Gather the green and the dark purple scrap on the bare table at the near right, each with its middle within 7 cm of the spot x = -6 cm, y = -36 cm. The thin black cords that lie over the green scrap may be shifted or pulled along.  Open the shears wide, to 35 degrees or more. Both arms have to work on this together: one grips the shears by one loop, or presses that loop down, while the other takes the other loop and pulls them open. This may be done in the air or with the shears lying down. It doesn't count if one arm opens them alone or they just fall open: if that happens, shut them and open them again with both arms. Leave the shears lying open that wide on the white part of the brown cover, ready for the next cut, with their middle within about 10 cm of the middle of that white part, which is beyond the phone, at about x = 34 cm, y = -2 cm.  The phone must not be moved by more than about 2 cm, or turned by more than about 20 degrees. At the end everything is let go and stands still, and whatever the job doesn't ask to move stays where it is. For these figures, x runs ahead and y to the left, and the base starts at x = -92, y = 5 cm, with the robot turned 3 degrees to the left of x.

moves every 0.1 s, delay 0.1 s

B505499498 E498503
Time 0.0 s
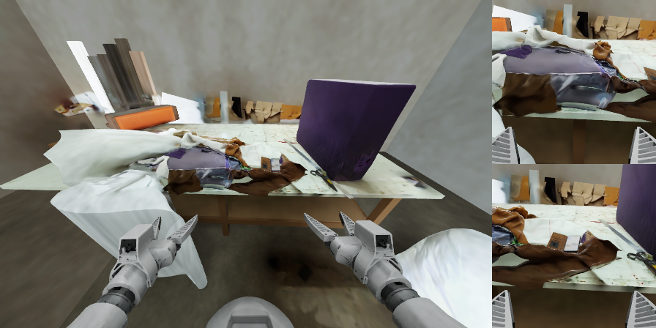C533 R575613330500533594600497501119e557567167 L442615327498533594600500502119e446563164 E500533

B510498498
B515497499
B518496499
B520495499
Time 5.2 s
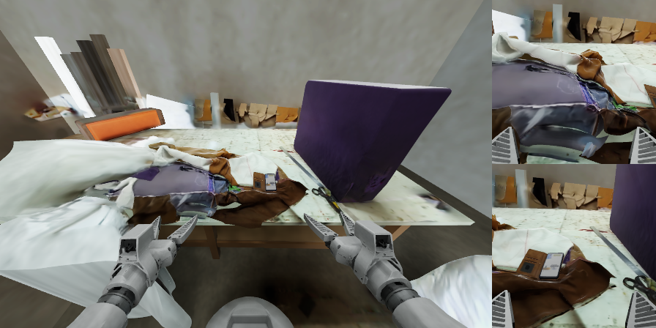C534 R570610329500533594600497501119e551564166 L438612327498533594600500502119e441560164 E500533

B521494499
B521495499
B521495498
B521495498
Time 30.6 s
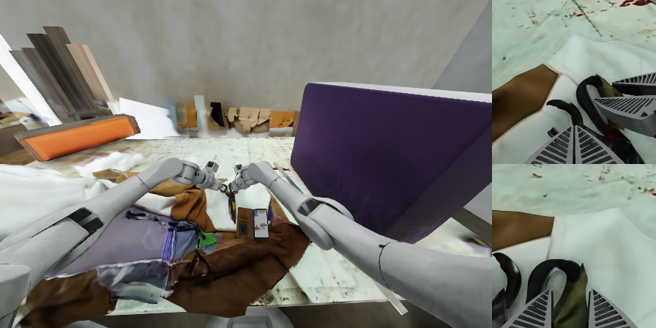C533 R485660416477577560593499537035e542583294 L464646402524576560593500464000e399564286 E500533

R501498502 L503503506
R501499502 L503502505
L502502505
L502502505
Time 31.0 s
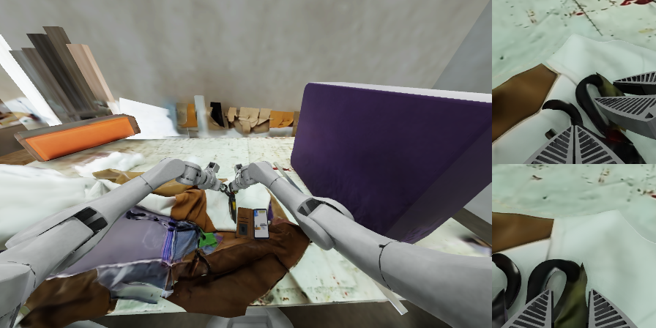C533 R485659416477576561593498537035e542583294 L465648403524576560593500464000e400564287 E500533

L502502505
L502501504
L502499503
L501498502
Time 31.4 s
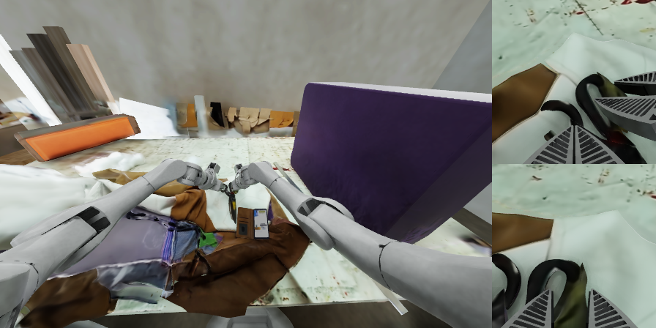C533 R485659416477576561593498537035e542583294 L465650404524576560593500464000e401565288 E500533

L501498502
L500498502
L500498502
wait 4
L501502501
L502504502
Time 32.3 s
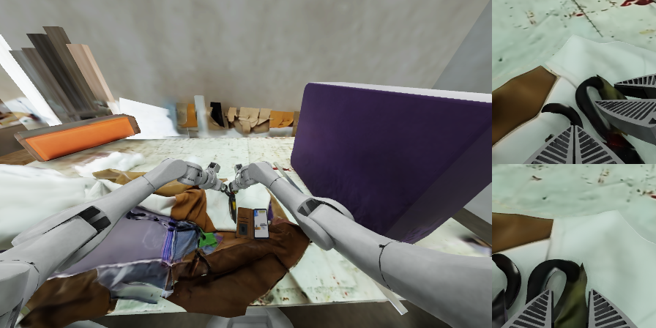C533 R485659416477576561593498537035e542583294 L465649405524576561593500464000e401565288 E500533

L502504503
L502503503501500500500
L502503502
L502505501
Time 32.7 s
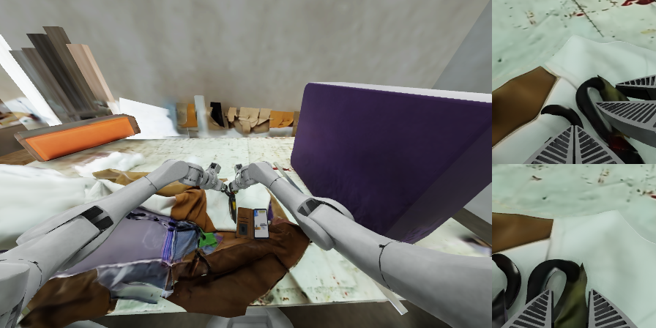C533 R485659416477576561593498537035e542583294 L466650406524576561593500464000e402565289 E500533

L502506501
L501505500
L501505500
L500506500
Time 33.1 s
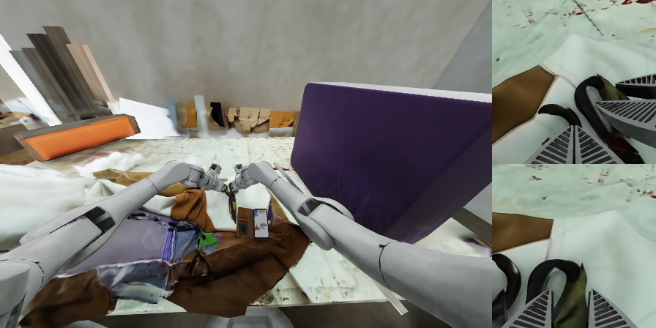C533 R485659416477576561593498537035e542583294 L466652406524576561593500464000e403566289 E500533

L500506499
L500506499
L501506499
L501506499
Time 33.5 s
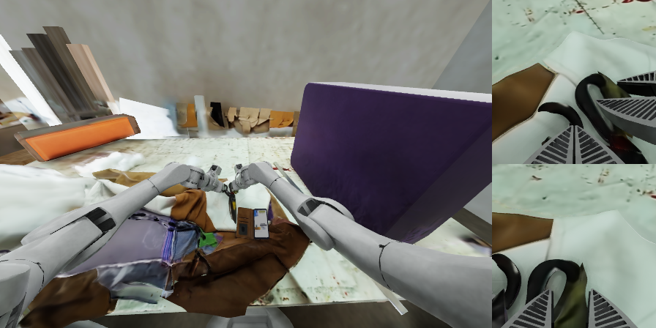C533 R485659416477576561593498537035e542583294 L466654407524575561593500464000e403566289 E500533

L500506499
L500506499
L500500500
L500500500
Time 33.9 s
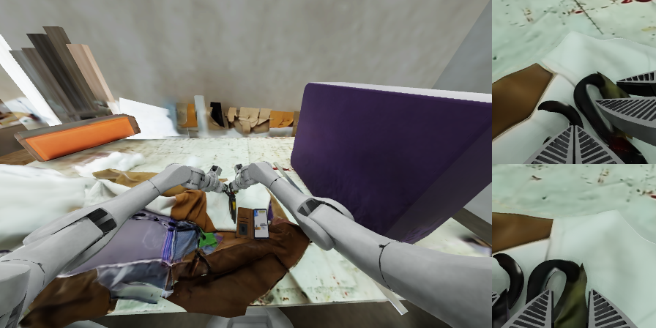C533 R485659416477576561593498537035e542583294 L467655407524575562593500463000e404567289 E500533

hold
hold
L500501498
L500501498
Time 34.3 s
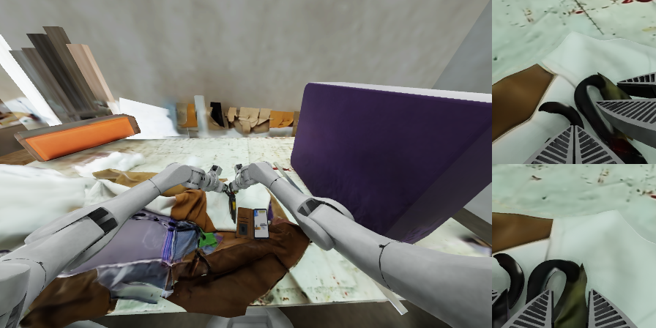C533 R485659416477576561593498537035e542583294 L467654407524575562593500464000e404566289 E500533

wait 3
L501502499
L500504500
R506500498499508501490 L500503500
R513501496499515502490 L500503499
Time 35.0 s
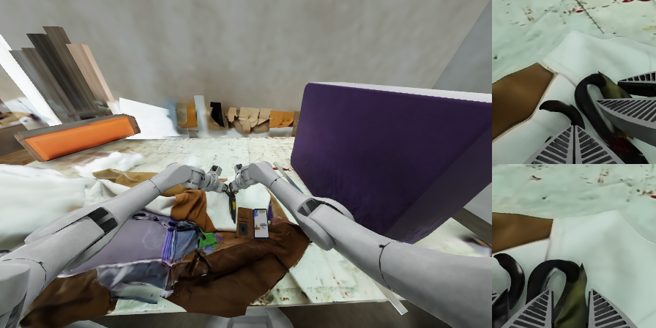C533 R486659417479576561594498535035e542584293 L467655407524575561593500464000e404566289 E500533

R513502493499518502490 L499503499
R511502492499518503490 L499503500
R509502490499518504490 L499503500
R509503489499518504490 L498503500
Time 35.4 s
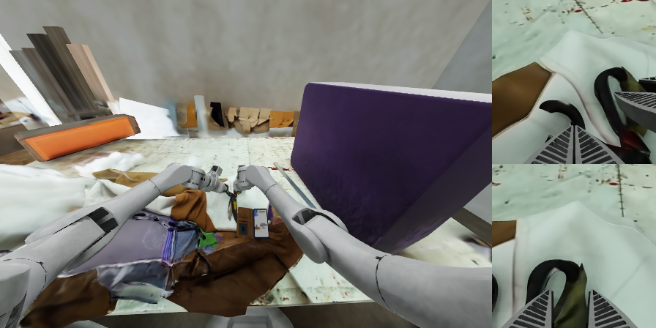C533 R492659415491576564599500514035e537585289 L467655407524575561593500463000e404567289 E500533

R508504488499517504490 L498503500
R507504487499517504490 L498503500
R506504488499516503490 L498503500
R505503489499514503490 L498503501
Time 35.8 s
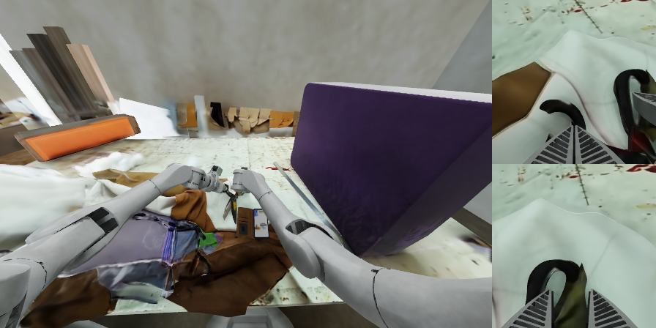C533 R498660411506577564599504486035e530586283 L467655407524575561593500463000e404567290 E500533

R503503491499511502490 L498503501
R501502494499507501490 L498503501
R501502495499505501490 L497503501
R502502496499506502490e499500500 L498503501
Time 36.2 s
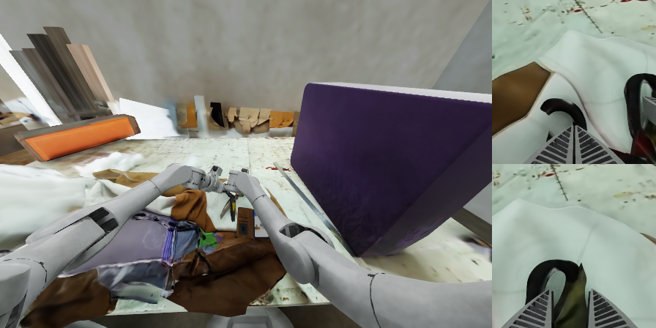C533 R500660408513577562596506472035e526585280 L467655407524575561593500463000e404567290 E500533

R503502496499507502490 L497502501
R503502496500506501490 L497502501
R503501497500506501490 L497502501
R502502495499506501490 L497502501
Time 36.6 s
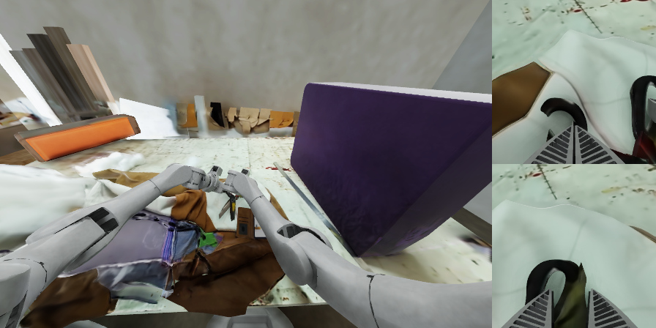C533 R502661407517578561593507464035e524584280 L467655407524575561593500463000e404567290 E500533

R500501496499504501490 L498502501
R498501497 L498502500
L497502500
L497502501
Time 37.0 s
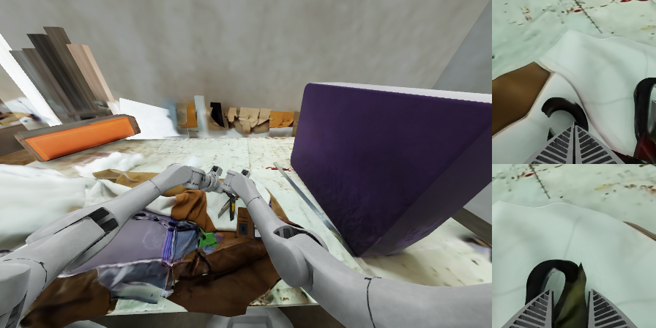C533 R502661405519578560592508461034e522583278 L467655407524575561593500463000e404567290 E500533

L498502501
L498502501
L498502501
L497502501
L497502501
R500501501500500499514 L498502501
R500501501500500499512 L498502501
R500500501500500500512 L497502501
R500499502 L497502501
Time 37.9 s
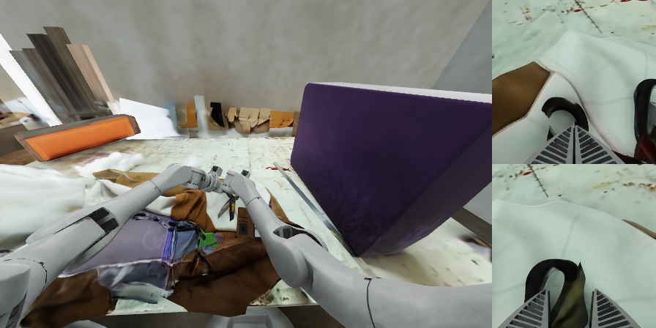C533 R502662405519578559591508460043e522583278 L467655407524575561593500463000e404567290 E500533

L497502501
L497502501
L497502501
R499489498500495500500 L497502501
R499477496500490500500 L497502501
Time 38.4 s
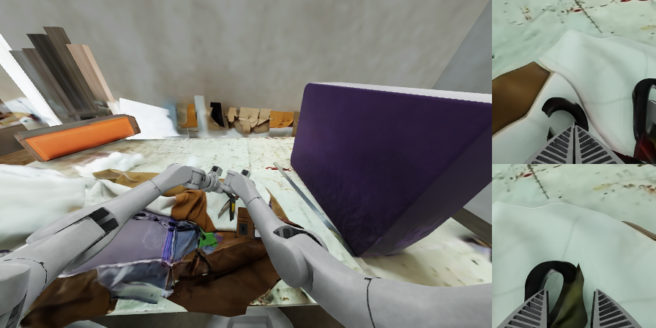C533 R502660405518578560592508461045e522583278 L467655407524575561593500463000e404567289 E500533

R500481491500490500500 L495488495
R499489489499490500500 L493475488
R496492488499490500500 L494467485
R498496492500494500500 L496482490
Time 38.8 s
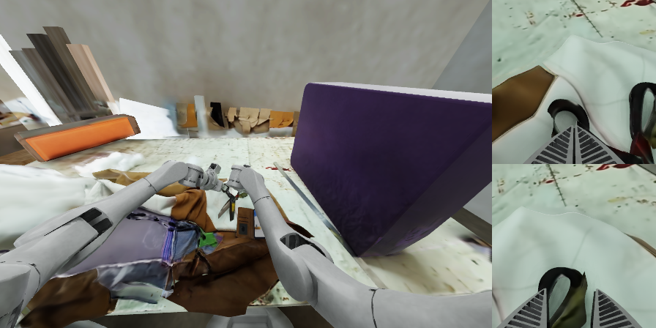C533 R501652404511578562596508473045e524587275 L466650405524575561593500464000e402566288 E500533

R496499490501493500507 L493482490502500500500
R492498487501489501507 L490475486502499499500
R493498484501488501500 L487471483502499499500
R498501489501493500500 L492484488
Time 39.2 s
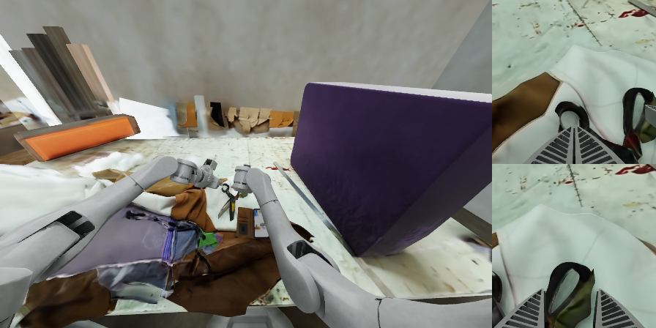C533 R499648400501576565599509487051e528592271 L463639400524574563594500465000e396563282 E500533

R496502489501492500506 L488486488503498500500
R492499486501489500506 L483479486506497498500
R493498483502488500500e514513489 L479476483507496498500
R496501489501493500500 L487489487503498499500e489497478
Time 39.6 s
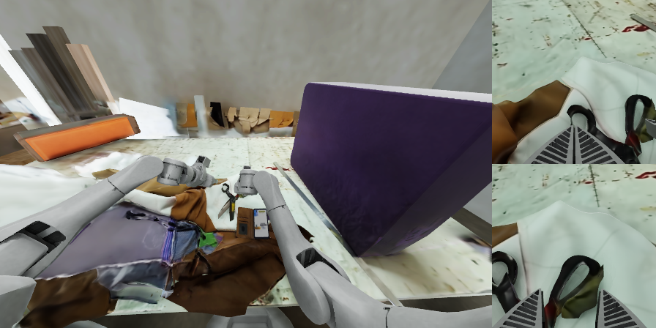C533 R496647396492575566599510501056e532596269 L457629396523569569595501468000e390560273 E500533

R498502488501493500506 L486491487503498499500e490496477
R495499486501489500506 L482484484505497498500
R494499483501487500500 L478483479506496498500
R497501489501493500500 L487494484503498499500
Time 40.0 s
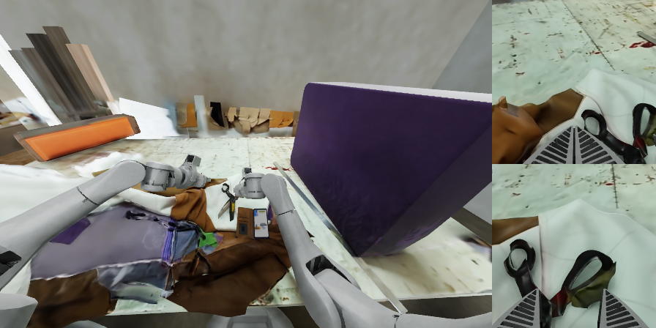C533 R494645392483573566598511514061e538600266 L449621391521563575596501473000e384556262 E500533

R496501489501493500506 L486499482501498500514
R492500485502489501506 L479490482502496500507e494494471
R493500483502487500500e534510500 L474492478503496501505e495501464
R499503488501493499500 L487508479
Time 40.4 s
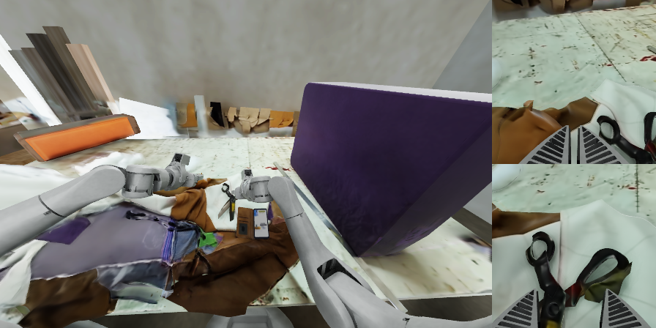C533 R491644388475571566596511525065e544603265 L442614388517558579597502477007e381550253 E500533

R500501489501495499506 L487512478498498501500
R491498483500493501506 L477498482501496502505
R489501476499491502500e526505499 L472502477501495502505e501516465
R494502484500494501500e525503501 L485509481499497501500e502517476
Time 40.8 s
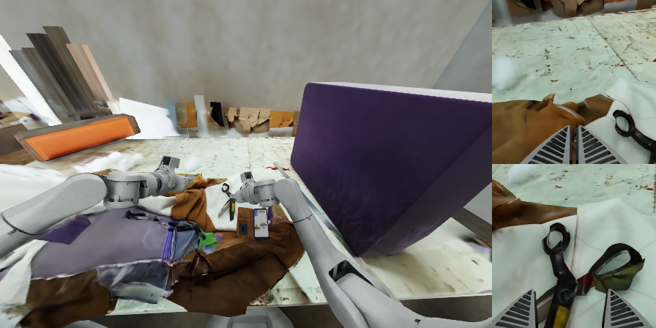C534 R489644383468570564593511535070e551605265 L433612381512556582598505482005e380551242 E500533

R499503485499499500507 L485508481499497500506
R490502474497500502507 L475497483501496501505
R483505463495499504500 L472501477501496501500
R489505475496499503500e501503490 L485505484
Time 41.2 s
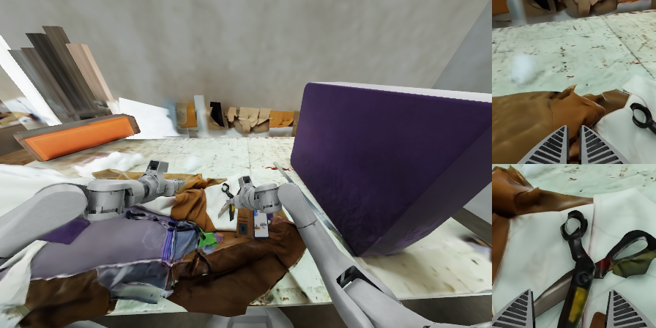C534 R486644375463571560591513540076e555606262 L423612375506555583599507488011e381556231 E500533

R490506476496499502506e503503490 L485506483500497501506
R490507473496500502506 L475498483501496502506
R485508464495500503500 L471499479501495502500
R488506474496499502500 L483502485500497501500
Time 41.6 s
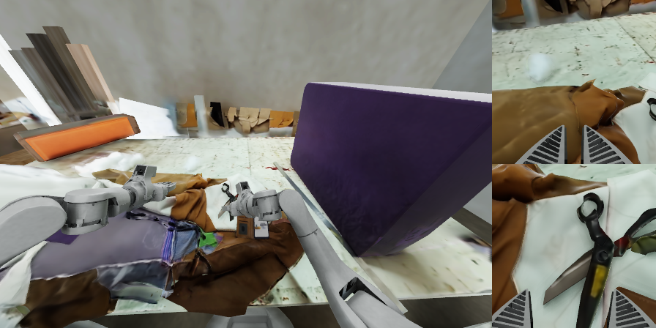C533 R482646365460572557590518540081e555608257 L414611368501554584599509493016e383558221 E500533

R488506474496499502506e502503486 L484502485501497500506
R487507469496500503506e503504482 L475497483502496501506
R487509465495500503500 L471498480502495502500
R491507476497500502500 L483500487501497501500
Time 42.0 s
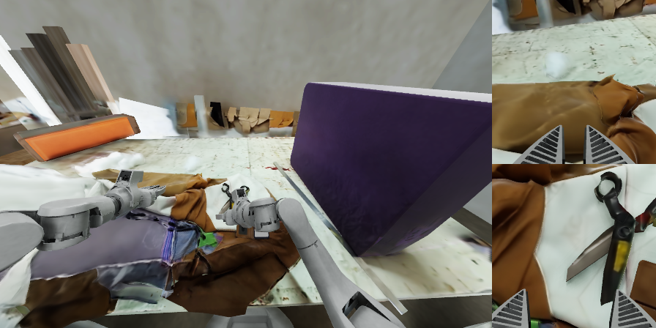C533 R476649352458574552589524539086e554609250 L403610361494552585599512500021e386559210 E500533

R489506475497499503507 L483500487501497500506
R488507469496500503507 L475496484502496501506
R485509463495500503500 L470498480502495502500
R489505476496500502500 L483500487502497501500
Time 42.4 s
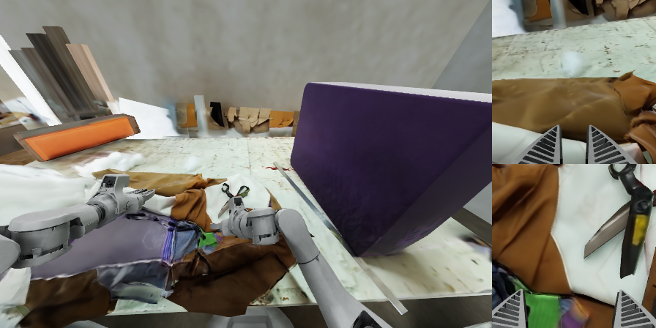C533 R472651341455575548588528538092e553610243 L393610355488550586599514505026e389559201 E500533

R491505477496500502506 L483501487500498500506
R487506469496499503506e503501481 L476499483499498501506
R484507462495499504500e504500476 L468501479499497501500
R492506476496500502500 L481504486
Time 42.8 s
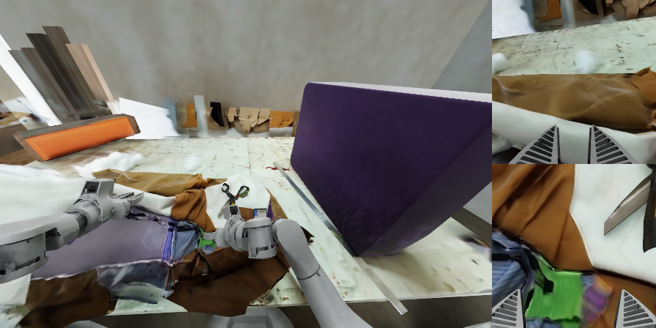C533 R467653331452576544587533538097e552610237 L384609349485550585598515509031e392557194 E500533

R497503489 L481504486498499500505
R498500496 L475502483497500500505
R498500497 L468505478495500500500
R499501497 L480505486497500500500
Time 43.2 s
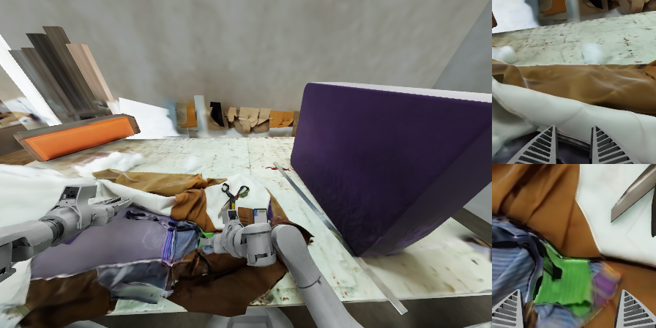C533 R466654327451576543586535537097e552610234 L375610342484552584598515509035e394553189 E500533

R499501497 L480506486497499500505
R499501498 L475505482496500499505
L469507478495499500500
L481507485497499500500e502496495
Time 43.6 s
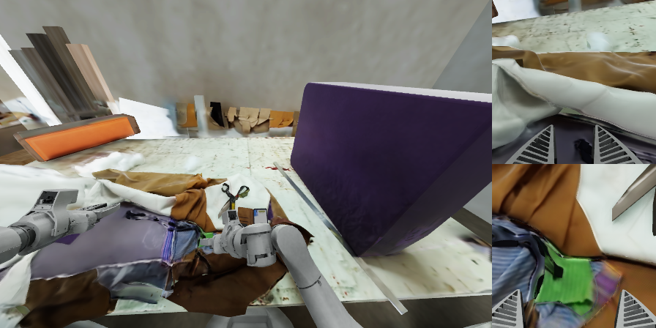C533 R466654327451576542586535537097e552610233 L366612336484557581598515508039e394549186 E500533

L481506486497500500505
L474505482496500500505
L469507478496499500500
L482505487
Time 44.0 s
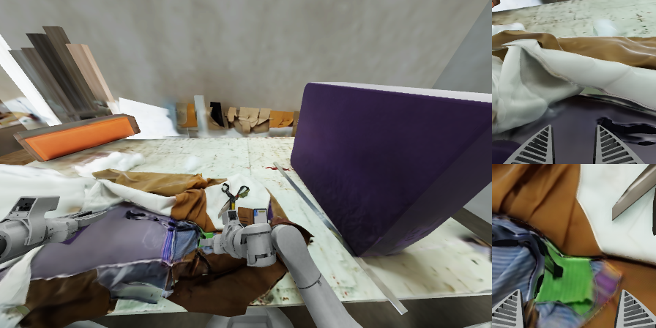C533 R466654327451576542586535537097e552610233 L358614330484560578598515508043e395546184 E500533

L481504487497500500505
L475504484496500500505
L471505482496500500500
L481503488
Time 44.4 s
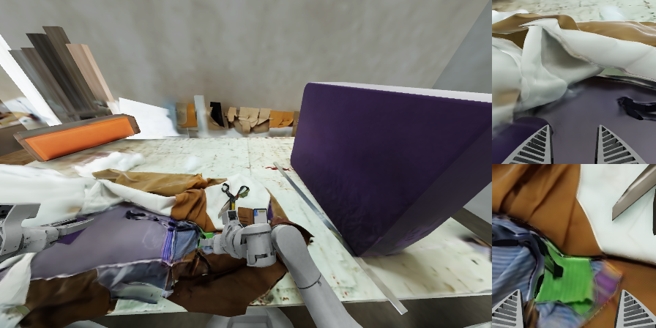C533 R466654327451576542586535537097e552610233 L348617322484565575599515508047e394542184 E500533

L485502490498500500505
L486501491498500500505
L485501492
L488501494
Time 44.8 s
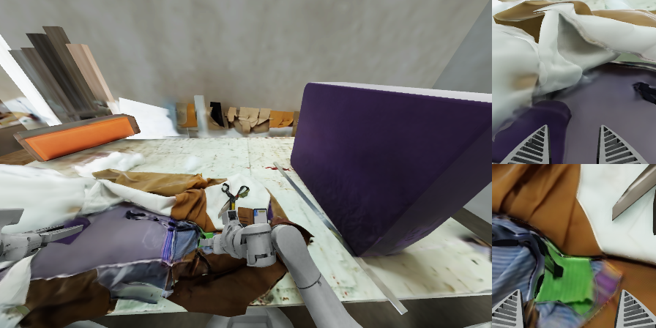C533 R466654327451576542586535537097e552610233 L341619317484567572599514508051e394539184 E500533

L490500495499500501500
L492500496
L494500497
L495500497499501500500
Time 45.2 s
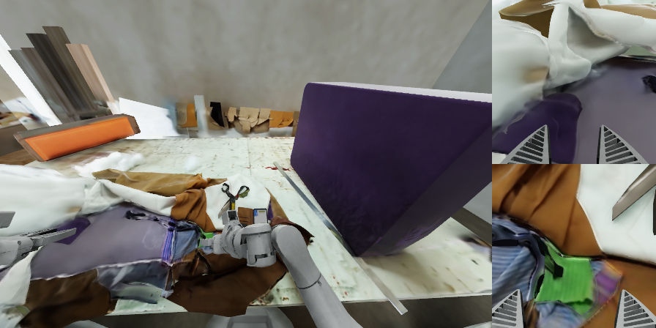C533 R466654327451576542586535537097e552610233 L338620315484568571599515508051e393538184 E500533

L496499498
L495498499
L495499499
L496498499
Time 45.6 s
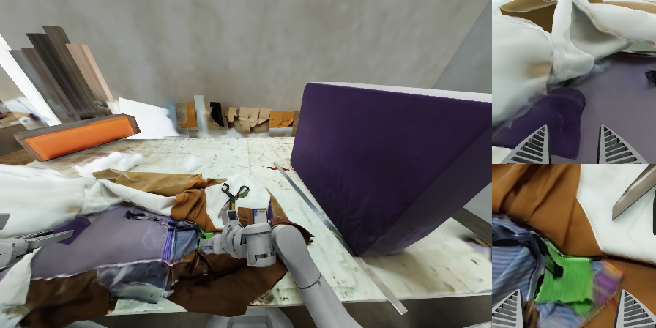C533 R466654327451576542586535537097e552610233 L336620314485569571599515507051e393537185 E500533

L498498500
L499498501
L499498501
L499498502
L499498502
L500498501
hold
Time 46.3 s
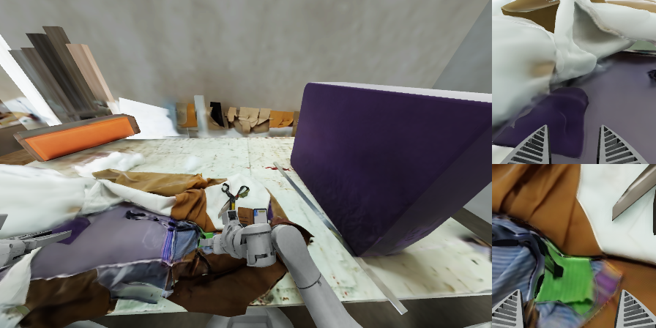C533 R466654327451576542586535537097e552609233 L335620313485569571599515507051e393537185 E500533

hold
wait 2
R491507504499507499500 L499510507499500500500
R483514508498514498500 L497520513
R487510508498511499500 L497514512
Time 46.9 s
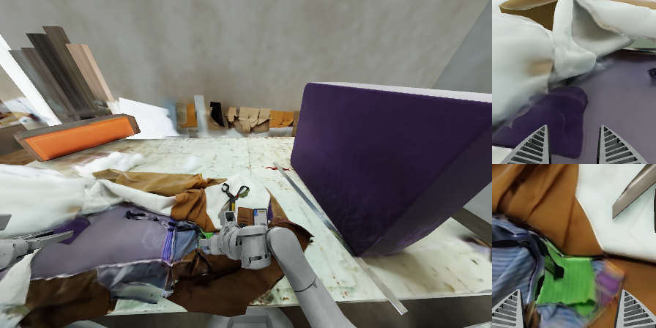C533 R464655327453577543588534534097e550609232 L335622314485569571599515507051e392537185 E500533

R491508508498509499500e469489488 L496509511
R493511509498510498500e466487486 L496512511499499500500
R488509502497508500500 L496511510
R493507503499504500500 L498507508
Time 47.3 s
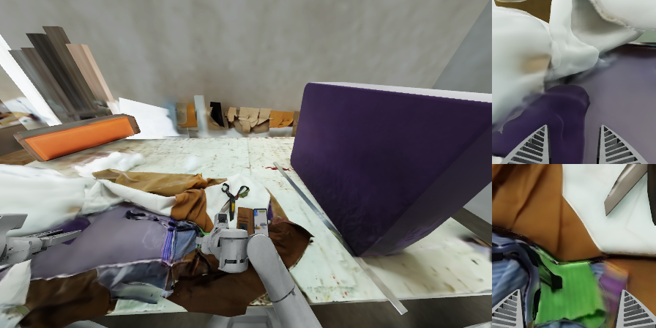C533 R459660330462580548593533519097e539605228 L334628319484570570599515507051e389540191 E500533

R499508506 L498506506
R501508507e491495496 L498505505
R502507507e489494495 L498504505
R500506501 L498503504
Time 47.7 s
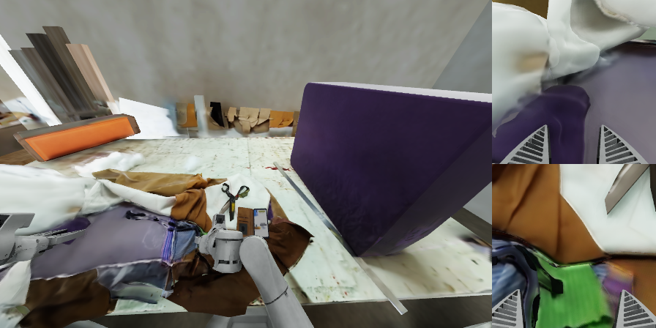C533 R458663332464579549593533517097e536604227 L334630321484570569599515507051e388541193 E500533

R502505501 L499501503
R504505503 L499500502
R503505505 L499501501
R504506506e496498499
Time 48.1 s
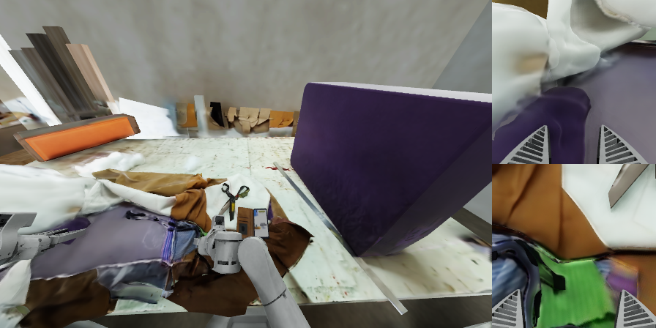C533 R456665331463580547593533517097e534603226 L334631322484570570599515507051e388541194 E500533

R504505507e496498499
R502503502
R503502502
R504502502500501500495 L499500500500500500495
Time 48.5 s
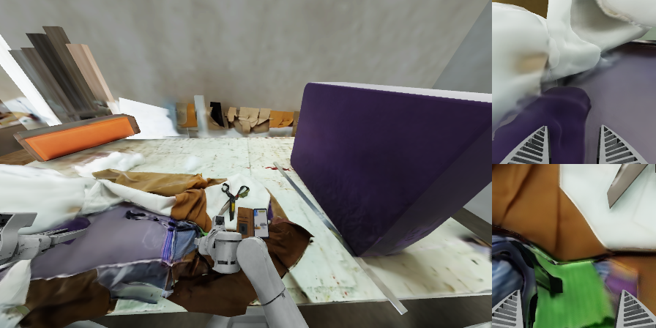C533 R456666332463580548593533517097e533603226 L333631322484570570599515507051e388542194 E500533

R504502502500501500495 L500500500500500500495
R505501503500501499491 L500500500500500500491
R504501503501500499491 L500500500500500500491
R503501503501500499491 L501500500500500500491
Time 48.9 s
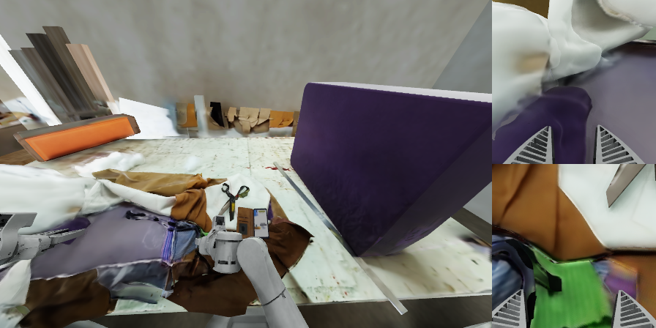C533 R456667332463580548593534516090e533603226 L333631322484570570599515507043e388542194 E500533

R503500502500500500491 L501500500500500500491
R502499502500501500491 L500500500500500500491
R501500501500500500495 L500500500500500500491
R500500501500500500495 L500500500500500500491
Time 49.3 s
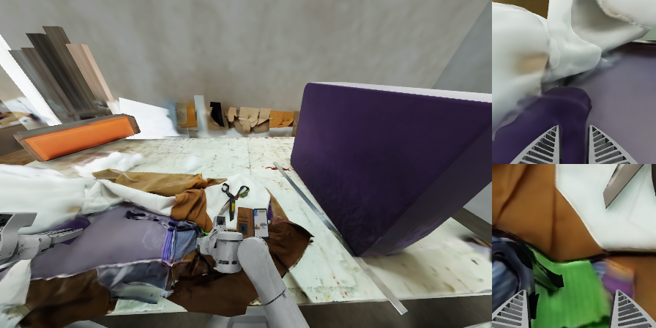C533 R457667332463580548593533516085e534603226 L333631322484570570599515507026e388542194 E500533

R499500500500500500495 L500500500500500500491
R499499500500500500505 L500500500500500500491
L500500500500500500492
L500500499500500500494
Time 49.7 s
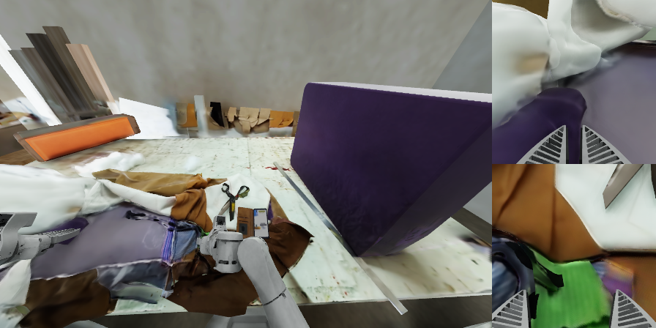C533 R457667332463580548593533516085e534603226 L333631322484570570599515507011e388542194 E500533

L500500500500500500495
L500500500500500500495
L500500500500500500495
L500500500500500500505
